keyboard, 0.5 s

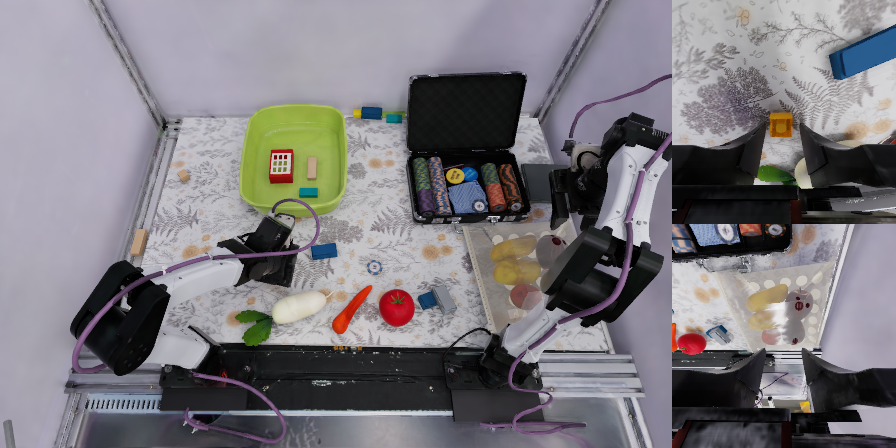R 467 750 443, -1 98 19, 100 1 -1, 59. L -163 928 410, 11 88 45, 97 0 -24, 56. Camera 950, -2 86 51, 100 2 0

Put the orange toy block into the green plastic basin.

L> x39
